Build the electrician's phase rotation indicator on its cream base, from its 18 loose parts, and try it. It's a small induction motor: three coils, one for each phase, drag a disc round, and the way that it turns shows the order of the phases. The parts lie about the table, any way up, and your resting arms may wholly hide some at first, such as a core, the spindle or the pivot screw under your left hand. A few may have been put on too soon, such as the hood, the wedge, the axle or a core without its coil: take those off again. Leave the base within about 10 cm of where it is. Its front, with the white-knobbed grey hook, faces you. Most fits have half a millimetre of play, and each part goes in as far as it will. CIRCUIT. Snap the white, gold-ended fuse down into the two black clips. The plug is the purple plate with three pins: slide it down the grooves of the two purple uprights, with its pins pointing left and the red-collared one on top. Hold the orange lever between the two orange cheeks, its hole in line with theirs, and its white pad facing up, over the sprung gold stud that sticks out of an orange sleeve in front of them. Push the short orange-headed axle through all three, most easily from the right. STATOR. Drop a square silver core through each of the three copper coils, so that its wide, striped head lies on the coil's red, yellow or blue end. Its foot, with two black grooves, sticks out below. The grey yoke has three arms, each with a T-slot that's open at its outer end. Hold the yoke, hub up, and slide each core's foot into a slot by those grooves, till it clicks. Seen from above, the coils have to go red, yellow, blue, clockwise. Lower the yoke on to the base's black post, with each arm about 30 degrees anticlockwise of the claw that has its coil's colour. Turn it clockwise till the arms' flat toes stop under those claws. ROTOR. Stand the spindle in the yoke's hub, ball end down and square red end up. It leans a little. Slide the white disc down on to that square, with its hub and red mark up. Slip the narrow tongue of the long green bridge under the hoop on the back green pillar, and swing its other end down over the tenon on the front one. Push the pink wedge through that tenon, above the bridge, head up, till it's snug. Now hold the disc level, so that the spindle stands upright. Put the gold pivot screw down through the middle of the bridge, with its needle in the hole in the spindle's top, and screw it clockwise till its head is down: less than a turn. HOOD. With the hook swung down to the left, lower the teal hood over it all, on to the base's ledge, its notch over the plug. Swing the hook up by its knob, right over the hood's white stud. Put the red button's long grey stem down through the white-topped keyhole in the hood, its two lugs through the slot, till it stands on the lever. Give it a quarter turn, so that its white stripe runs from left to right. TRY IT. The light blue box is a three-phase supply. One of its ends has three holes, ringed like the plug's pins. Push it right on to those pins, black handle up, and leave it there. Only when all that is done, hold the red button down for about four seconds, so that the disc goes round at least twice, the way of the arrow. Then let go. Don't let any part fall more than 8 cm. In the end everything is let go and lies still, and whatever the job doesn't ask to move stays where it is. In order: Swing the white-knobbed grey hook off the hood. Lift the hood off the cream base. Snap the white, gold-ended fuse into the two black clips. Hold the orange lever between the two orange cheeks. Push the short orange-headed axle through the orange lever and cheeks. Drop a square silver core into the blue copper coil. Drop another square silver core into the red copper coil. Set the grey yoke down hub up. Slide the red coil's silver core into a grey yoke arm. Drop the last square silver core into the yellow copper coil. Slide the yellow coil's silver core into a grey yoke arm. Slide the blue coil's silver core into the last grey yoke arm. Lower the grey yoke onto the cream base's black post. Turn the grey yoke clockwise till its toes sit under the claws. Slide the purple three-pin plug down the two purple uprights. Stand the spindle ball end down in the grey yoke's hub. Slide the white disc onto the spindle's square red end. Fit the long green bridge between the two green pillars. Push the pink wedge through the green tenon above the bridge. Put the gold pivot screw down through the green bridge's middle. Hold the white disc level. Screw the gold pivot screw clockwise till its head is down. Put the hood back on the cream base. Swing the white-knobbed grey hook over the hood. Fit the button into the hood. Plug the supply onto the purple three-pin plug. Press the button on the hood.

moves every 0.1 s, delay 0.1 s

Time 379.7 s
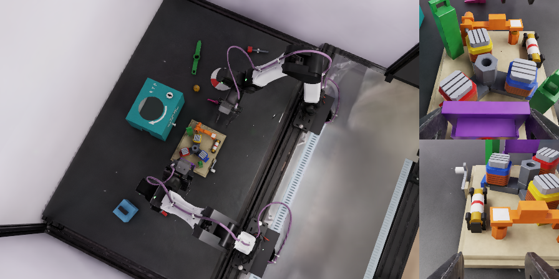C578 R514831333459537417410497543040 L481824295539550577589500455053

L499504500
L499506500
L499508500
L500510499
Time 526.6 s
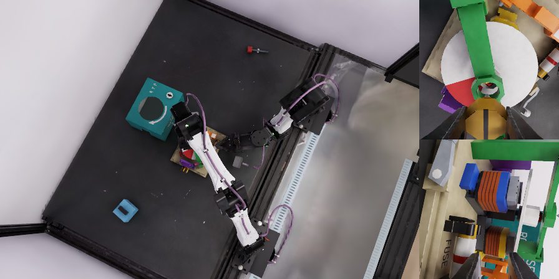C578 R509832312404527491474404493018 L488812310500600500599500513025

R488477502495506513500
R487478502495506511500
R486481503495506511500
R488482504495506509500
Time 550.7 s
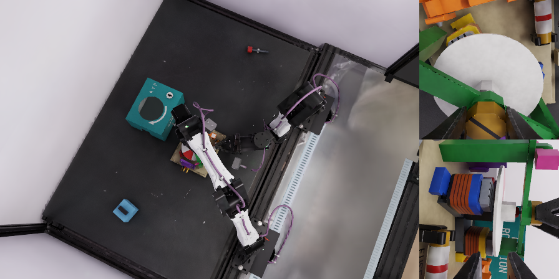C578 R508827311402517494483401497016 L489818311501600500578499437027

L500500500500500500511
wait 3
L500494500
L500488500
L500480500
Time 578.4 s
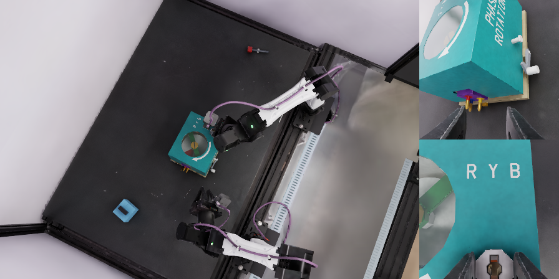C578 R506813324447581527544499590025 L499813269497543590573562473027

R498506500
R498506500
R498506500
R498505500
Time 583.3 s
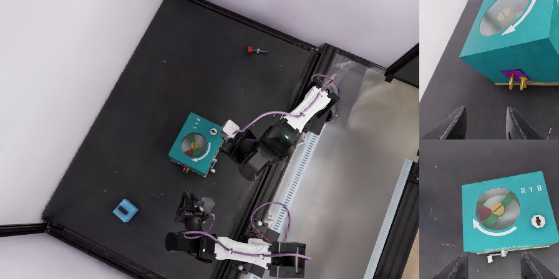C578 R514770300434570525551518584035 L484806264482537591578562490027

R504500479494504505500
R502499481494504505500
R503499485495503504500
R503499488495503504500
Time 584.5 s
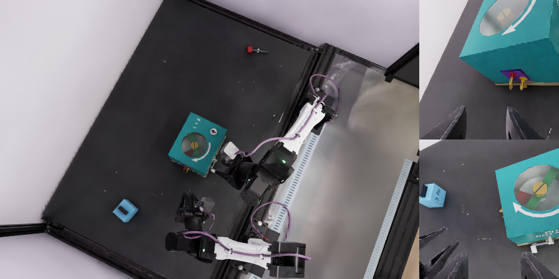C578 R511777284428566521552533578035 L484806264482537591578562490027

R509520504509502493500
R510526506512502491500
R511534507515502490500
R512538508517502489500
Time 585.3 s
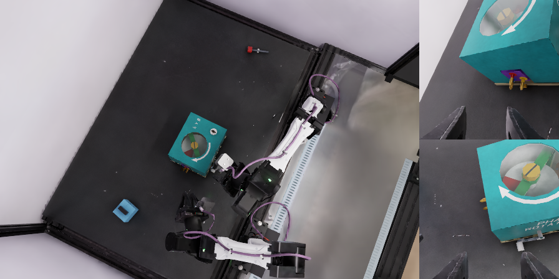C578 R510797282436569534558515580035 L484806264482537591578562490027

R512537510508502496500
R509528505502502501500
R506524502500502503500
R507522503500502503500
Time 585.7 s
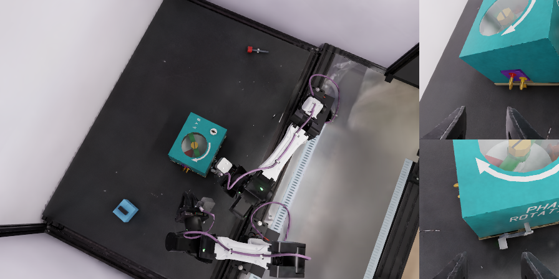C578 R512814284439568541560506580035 L484806264482537591578562490027

R506520502499502503500
R505521501499502504500
R506521502500502503500
R506521502
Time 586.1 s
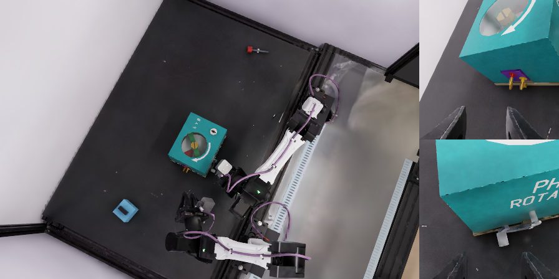C578 R512823284438567540561509579035 L484806264482537591578562490027

R506519502
R506520503503501500500
R507520505504501499500
R507516505505501498500
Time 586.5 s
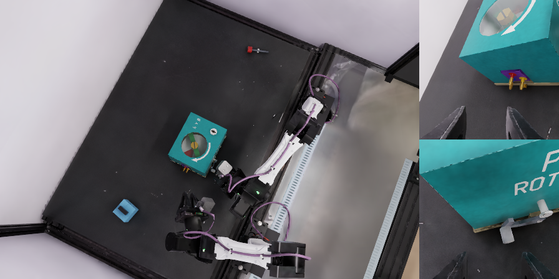C578 R511830283436566539561514578035 L484806264482537591578562490027

R507513507505501498500
R506509508505500498500
R505509510505500497500
R505509512506501497500
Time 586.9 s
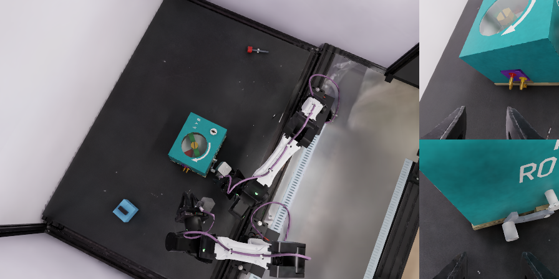C578 R510833283436566538561515578035 L484806264482537591578562490027

R504508512506501497500
R503509513506501496500
R505508513507500496500
R506506513507500495500
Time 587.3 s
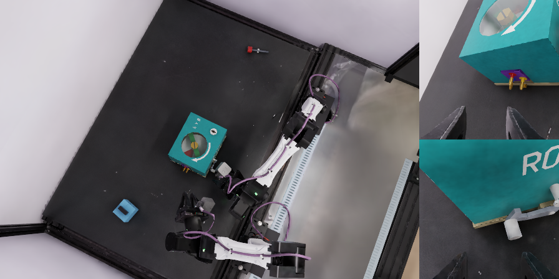C578 R510835283435566538561516577035 L484806264482537591578562490027

R506504513507500495500
R506503513507500495500
R506502513507500495500
R506502513508500495500
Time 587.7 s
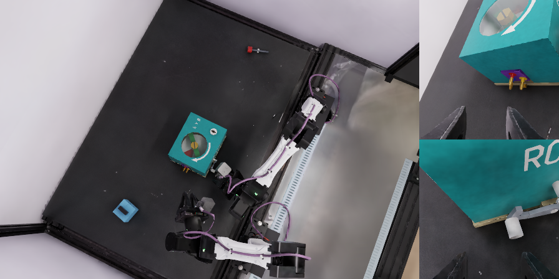C578 R510836283435566537561517577035 L484806264482537591578562490027

R506503513508500495500
R506502512507500496500
R505501510505500496500
R504500507504500498500
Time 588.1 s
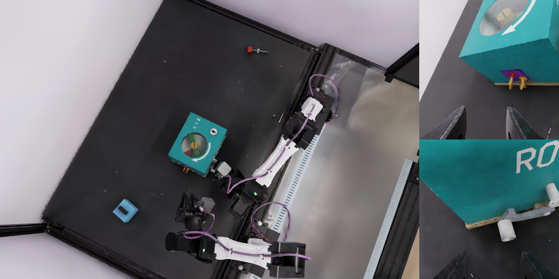C578 R511836284436566540561513578035 L484806264482537591578562490027

R502500503
R501499501
hold
hold
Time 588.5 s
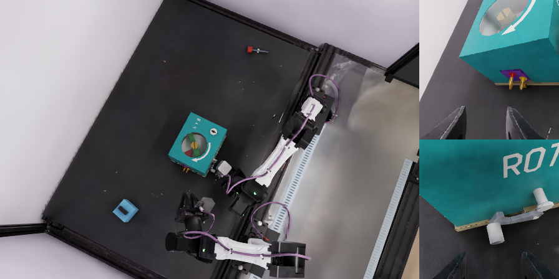C578 R511836286437566542562509578035 L484806264482537591578562490027

hold
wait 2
R497504501499500500488
R495507503500500499488
R494507504500500499492
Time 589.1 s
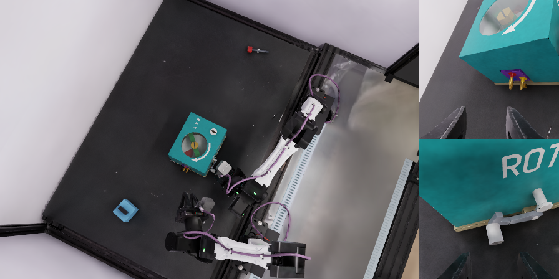C578 R511836287437565542562508578027 L484806264482537591578562490027

R492508503
R492508502
R492509502
R492510501
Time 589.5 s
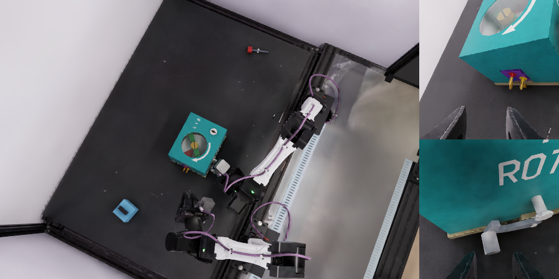C578 R510838288438565543562507578023 L484806264482537591578562490027

R491510502
R492508500
R494506499
R496504498
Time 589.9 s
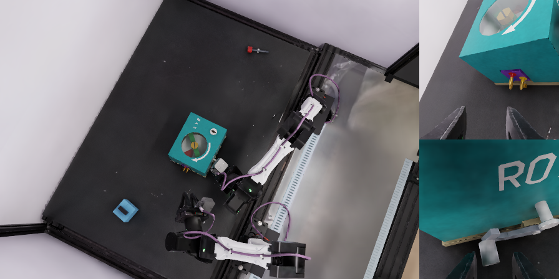C578 R508840290438565544562506578023 L484806264482537591578562490027

R497503497
R498503497
R498502498
R499502498
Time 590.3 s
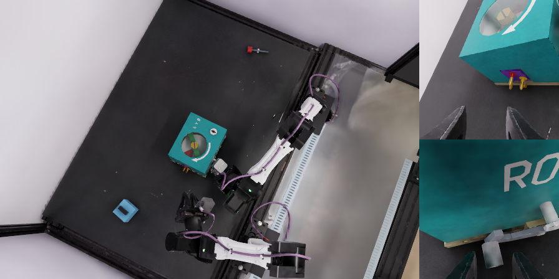C578 R508840289437565543562507578023 L484806264482537591578562490027

R499502499
R500502500
hold
hold
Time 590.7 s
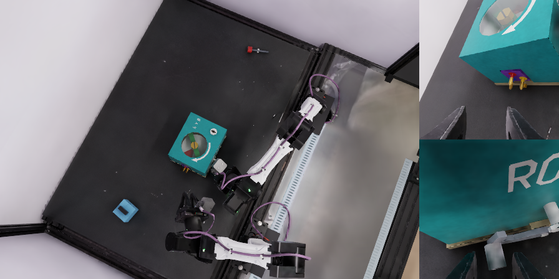C578 R507840289437565543562508578023 L484806264482537591578562490027

hold
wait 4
R501500499500500500485
R501500499500500500485
R500500499500500500491
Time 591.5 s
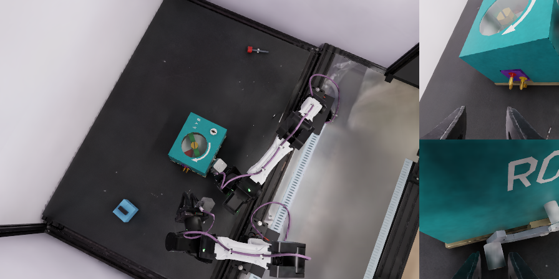C578 R508841289438566543562508578015 L484806264482537591578562490027

hold
hold
hold
R500499499500500500504
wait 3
R500499499498500501500
R500499499497500501500
R500498499496500502500
R500498499495500503500
R500497499494500503500
R500497499493500504500
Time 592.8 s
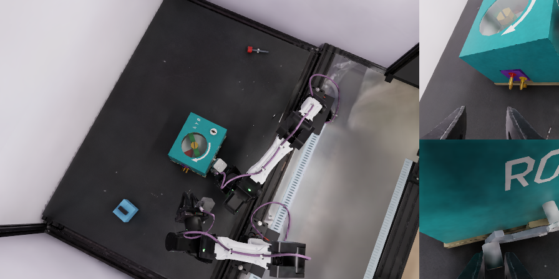C578 R508841289437566542561508579013 L484806264482537591578562490027

R500496499492501504500
R500496499492501504500
R500496500491501503500
R500495500491501503500
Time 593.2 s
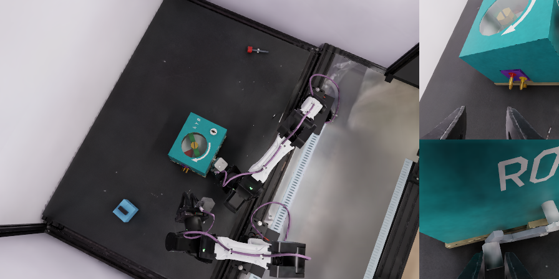C578 R508841289436565540561512579013 L484806264482537591578562490027

R500495500491501503500
R500495500491501503500
R500494500490501503500
R500494500490501503500
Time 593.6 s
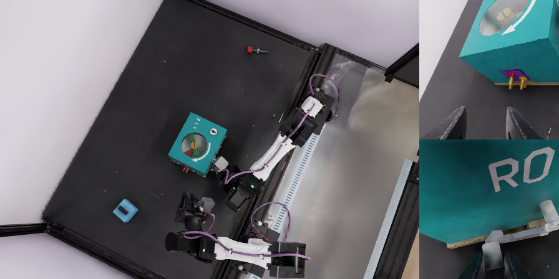C578 R508840289434565538560516578013 L484806264482537591578562490027

R500494500490501502500
R500494500490500502500
R500494500490500502500
R500494500490500502500
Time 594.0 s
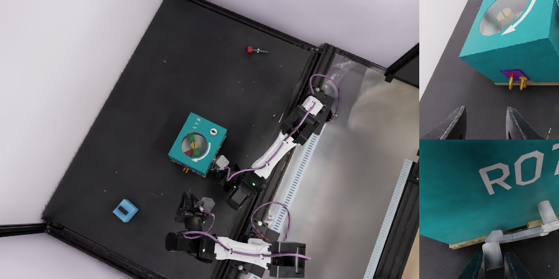C578 R508840289432565534560522577013 L484806264482537591578562490027

R500494500490501502500
R500494500490501502500
R500494500490500502500
R500494501490500502500
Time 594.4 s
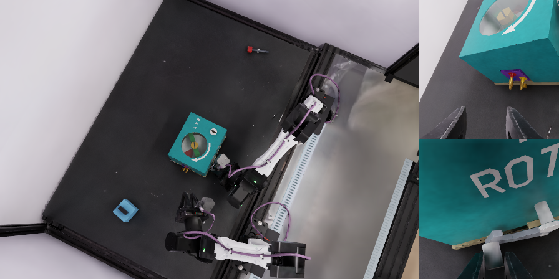C578 R508839289431565532559526576013 L484806264482537591578562490027

R500494501490500502500
R500494501490500502500
R500494501491500502500
R500494501491500502500
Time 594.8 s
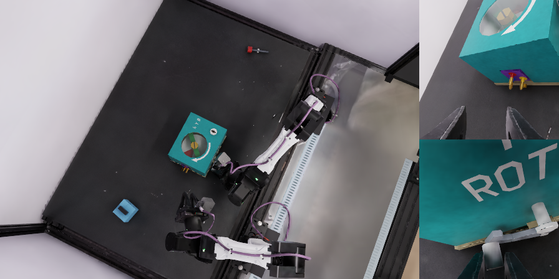C578 R508839290429564529559531575013 L484806264482537591578562490027

R500494501491500502500
R500494501490500502500
R500494501490500502500
R500494501491500502500
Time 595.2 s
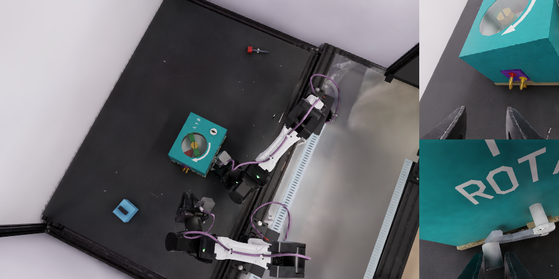C578 R508838290428564525558536573013 L484806264482537591578562490027

R500494501491500502500
R500494501491500502500
R500494501491500502500
R500493501490500502500
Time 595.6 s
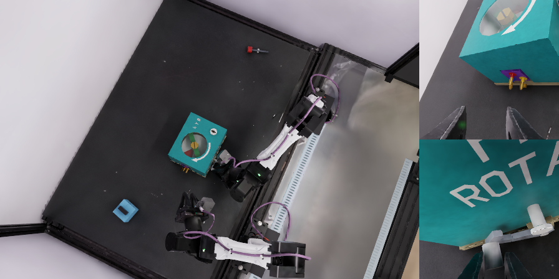C578 R508838290426564523557540572013 L484806264482537591578562490027

R500493502490500502500
R500493502490500502500
R501494502490500502500
R501494502491500502500
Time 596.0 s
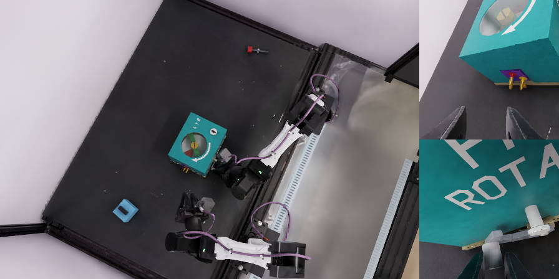C578 R508838290425563520556544570013 L484806264482537591578562490027

R501493502491500502500
R501494502491501502500
R501493502491501502500
R501493502491501502500
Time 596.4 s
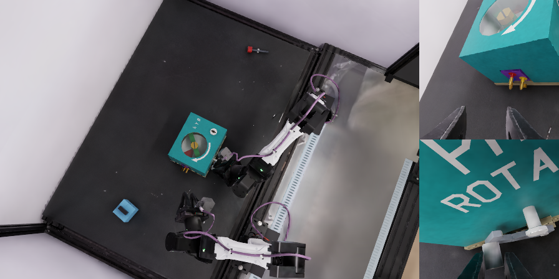C578 R508837290424563517555548569013 L484806264482537591578562490027

R501493503490501503500
R501493503490501503500
R501493503490501503500
R501493503490500502500
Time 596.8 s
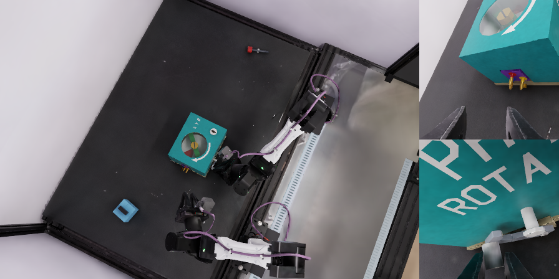C578 R508837290422561514554552566013 L484806264482537591578562490027

R501493503490501502500
R501493503490500502500
R501494503491501502500
R501494503491501503500
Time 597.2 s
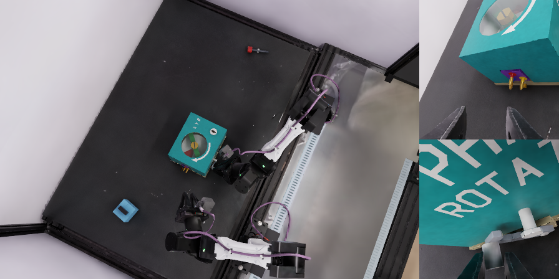C578 R508837290421561511552556564013 L484806264482537591578562490027

R501493503491501503500
R501493504490501503500
R501493504490501503500
R501494504490501503500
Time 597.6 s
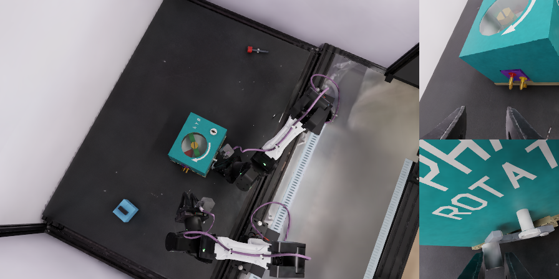C578 R508836291420559509551560562013 L484806264482537591578562490027

R501494503492501502500
R501494503493501501500
R501495503494501500500
R501495503494501500500
